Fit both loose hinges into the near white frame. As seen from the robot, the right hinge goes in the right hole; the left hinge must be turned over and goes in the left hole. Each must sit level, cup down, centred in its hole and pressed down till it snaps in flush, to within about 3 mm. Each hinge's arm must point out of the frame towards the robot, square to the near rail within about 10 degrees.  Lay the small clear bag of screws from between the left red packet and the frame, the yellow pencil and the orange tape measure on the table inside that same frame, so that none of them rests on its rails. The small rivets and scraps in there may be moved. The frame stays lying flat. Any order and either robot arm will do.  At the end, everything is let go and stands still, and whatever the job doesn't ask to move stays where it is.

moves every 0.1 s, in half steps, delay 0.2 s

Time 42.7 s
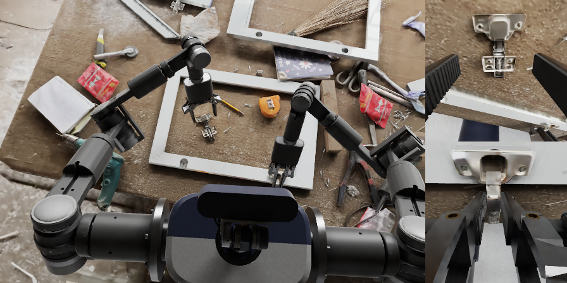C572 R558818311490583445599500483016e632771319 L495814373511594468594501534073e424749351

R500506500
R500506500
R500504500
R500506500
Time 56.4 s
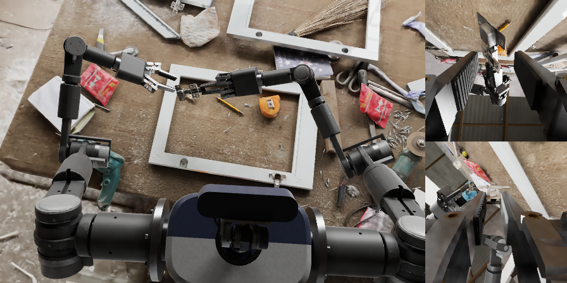C572 R493791392408539503530575442016e609774320 L469790396586550489508507599039e392773329

R500500500590464497490
R501502498589462494490
R500500500589462494490
R500498503588464496490
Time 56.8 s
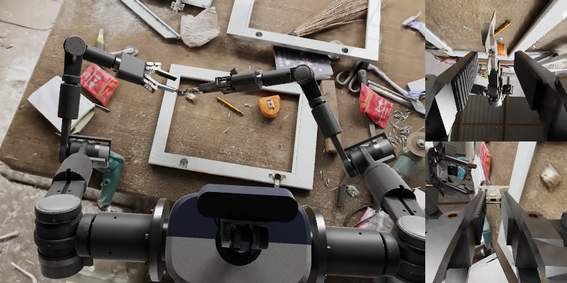C572 R493791393408539504539591517016e610774320 L469790396586550489508507599039e392773329

R502500501588464496490
R501502498588462496490
R500500500588462496490
R500500500588462496490
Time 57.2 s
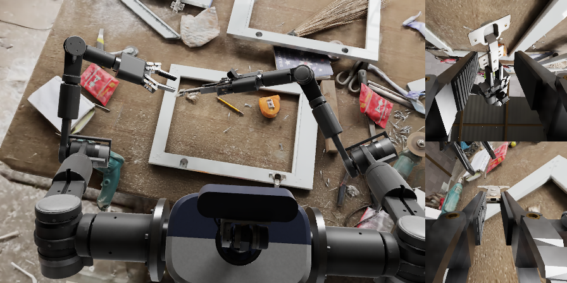C572 R493791392408539504525552581016e611774320 L469790396586550489508507599039e392773329

R500500500547480498490
hold
hold
hold
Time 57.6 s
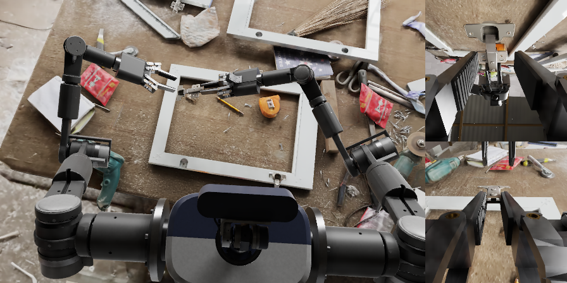C572 R493791392408538503507508599016e612773321 L469790396586550489508507599039e392773329

L525512494e505506496
L573532482e515520486
L581536476e516522485
L542520481e509512492
L508506493
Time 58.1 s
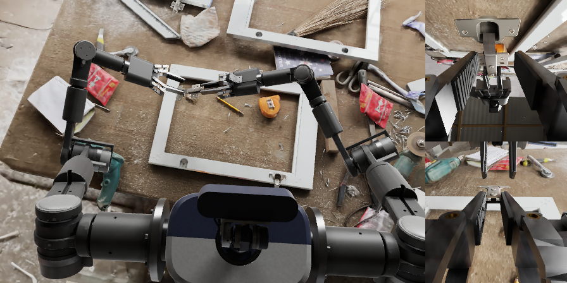C572 R493791392408539503507508599016e612773321 L478793394586550490508507599039e393775327

hold
hold
hold
L500500500498500499460
L500500500498502499460
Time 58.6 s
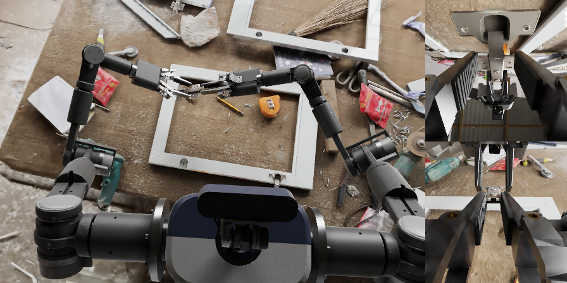C572 R493791392408539503507508599016e612773321 L481795393586550489509507599039e394776326

L500500500500500500474
L502500501500500500484
L501500498500502500484
L500500500500500500484
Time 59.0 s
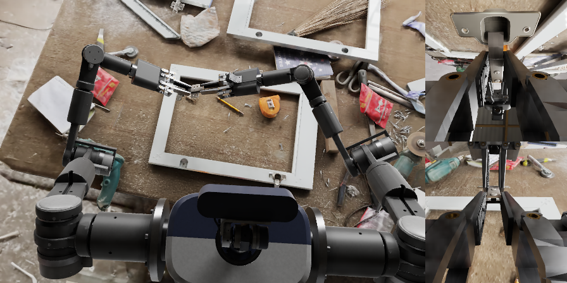C572 R493791392408539503507508599016e612773321 L481795393586550489508508599016e394776326

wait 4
R500500500500500500527
R500500500500500500527
R500500500500500500523
R500500500500500500506
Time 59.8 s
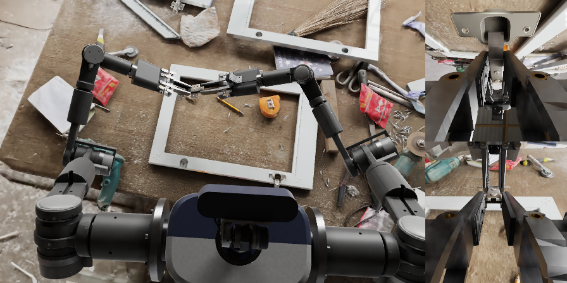C572 R493791392408539503507508599027e612773321 L481795393586549489509508599016e394776326

hold
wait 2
R528478499
R556454499
R566446502503502500534
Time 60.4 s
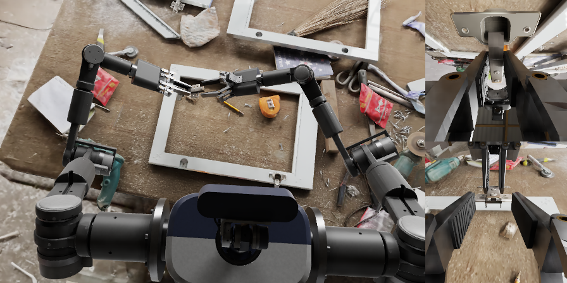C572 R494791392408539503507508599041e613773321 L481795393586549489509508599016e394776326

R567446500503502500534
R542472501500500500523
R512494504500500500506
hold
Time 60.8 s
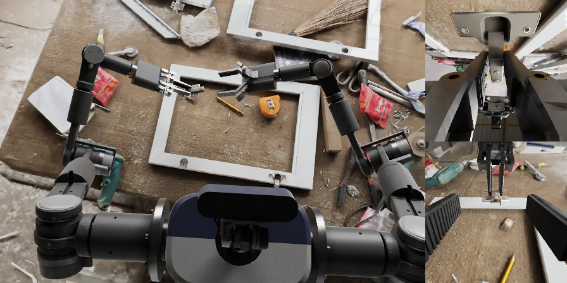C572 R506780392408538504507508599071e622772321 L481795393586549489509508599016e394776326

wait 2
L510504487502506501490e505500504
L534514455506524505490e517496510
L559528414513544510490e534492521
L576536379517564510490e551490528
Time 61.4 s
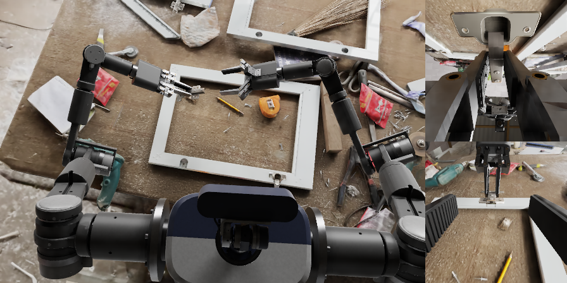C572 R507779392408538504508508599073e623771321 L483796390585551485513507599016e395776327

L573542352520580513490e564484535
L557540340522588514490e572480537
L535536344523596512490e579476534
L510532360522598511490e585472534
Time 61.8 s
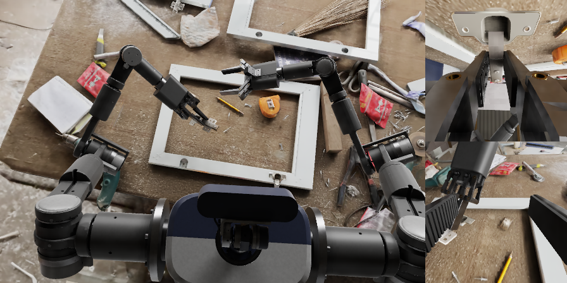C572 R507779392408538504508508599073e623771321 L496805362563562454561497579016e406773333

L489524384520594510490e581470528
L477516410517586510490e573470522
L471510438513572510490e562472517
L476504462508554509490e549478512
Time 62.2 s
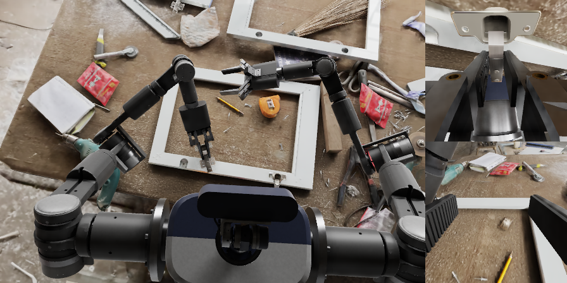C572 R507779392408538504508508599073e623771321 L495812334515575435598496518016e422768339

L484500481505530506490e531486506
L496498495503510502490e512496501
hold
hold
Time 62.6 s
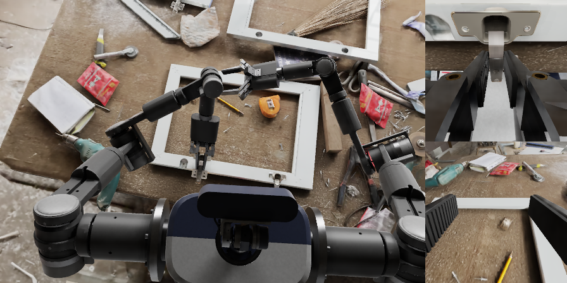C572 R507779392408538504508508599073e623771321 L491813327490578438599501485016e431764341

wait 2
L465506496e464510498
L400516490e400524493
L384520488e387524488
L438514493e439512492
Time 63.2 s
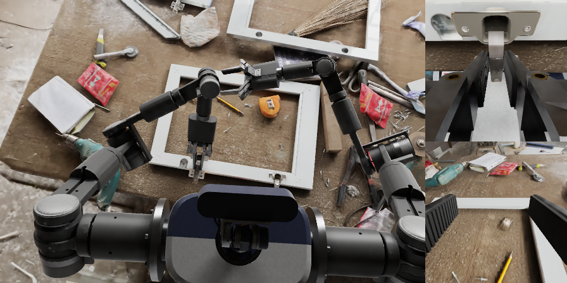C572 R507779392408538504508508599073e623771321 L486813327490579439599500483016e428764341

L484504498
hold
hold
hold
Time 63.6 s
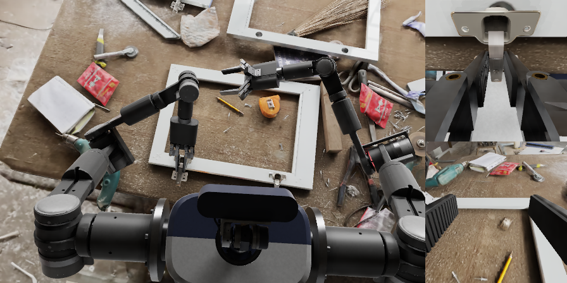C572 R507779392408538504508508599073e623771321 L474815326489579439599501484016e415768340

L503502500
L503502500
L504502498
L503502500e519524482
L500504500e520528477
L508504493
L502504497
L500506500
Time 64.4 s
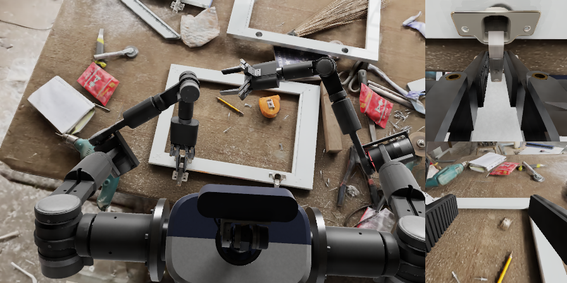C572 R507779392408538504508508599073e623771321 L474816326489579439599502484016e417770338

L500506500
L500504500e511514488
L500504500e512514487
L504506495
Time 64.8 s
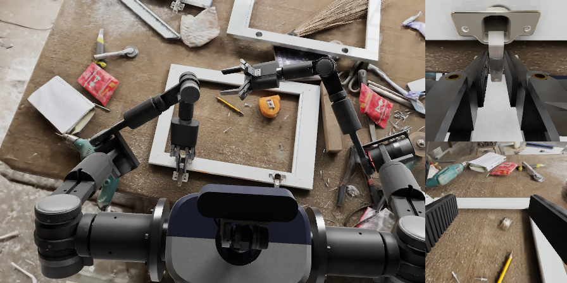C572 R507779392408538504508508599073e623771321 L474817326489579439599501484016e418771337

L501506498
L500506500
L500504500
L500504500
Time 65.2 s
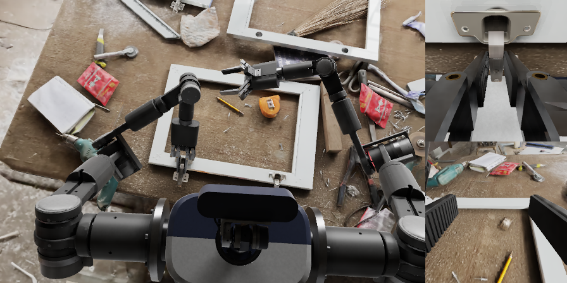C572 R507779392408538504508508599073e623771321 L474818325489579439599501484016e419773335

L500506500
L500506500
L500504500
L500504500e507510490
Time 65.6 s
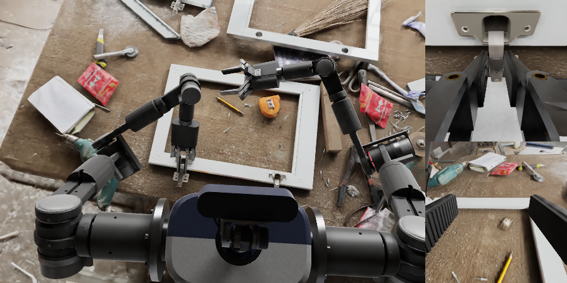C572 R507779392408538504508508599073e623771321 L475819325489579439599501484016e419773335

L500506500e507510490
L500500500
L500500500
hold
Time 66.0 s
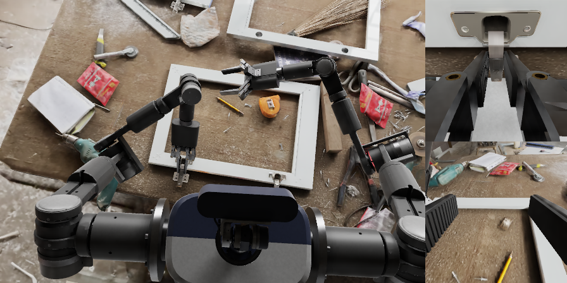C572 R507779392408538504508508599073e623771321 L475819325489579439599501484016e420774334

hold
L500502500500500500514
L500502500500500500512
L500500500500500500510
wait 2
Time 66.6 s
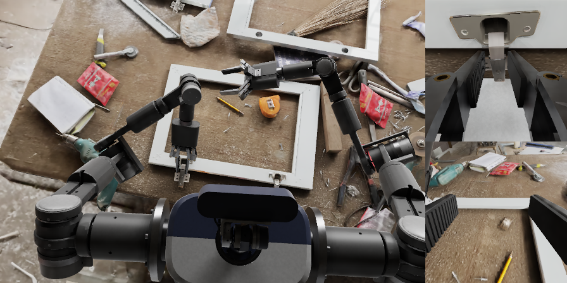C572 R507779392408538504508508599073e623771321 L475819325489579439599501484026e420774334

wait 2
L500496500
L500492500
L502490501
L502490501
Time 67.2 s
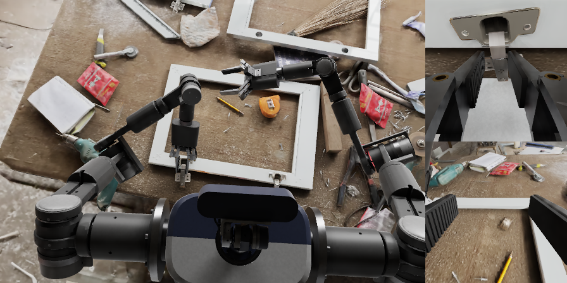C572 R507779392408538504508508599073e623771321 L475819325489579439599501484026e420774334

L502478511500500500513
L503468520500500500513
L508448536501500498540
L510432550500500500538
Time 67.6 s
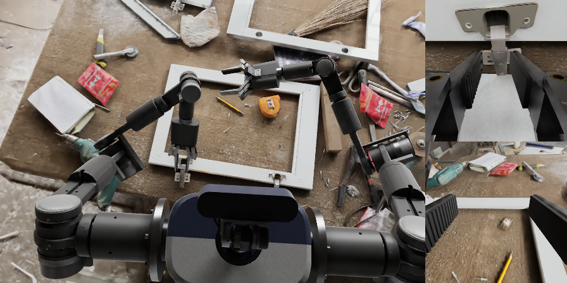C572 R507779392408538504508508599073e623771321 L475816326489578439599501484034e421772336

L508458533502500501526
L504488511503500500508
hold
hold
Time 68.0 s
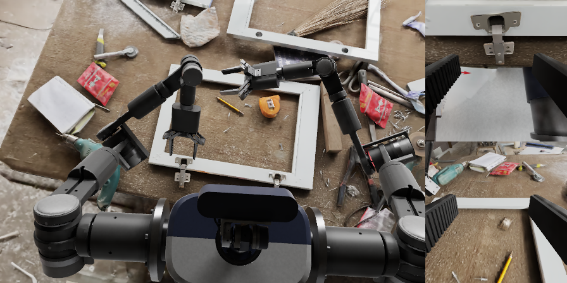C572 R507779392408538504508508599073e623771321 L476806334489579439599501484073e424766341

hold
hold
hold
hold
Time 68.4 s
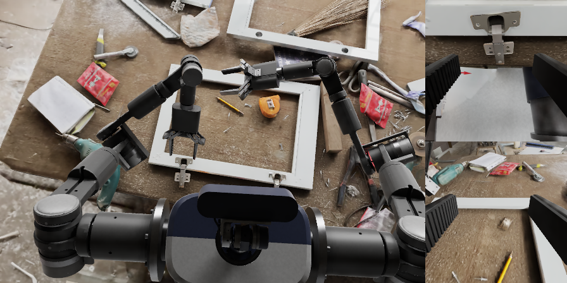C572 R507779392408538504508508599073e623771321 L476806334489579439599501484073e424766341

hold
hold
hold
hold
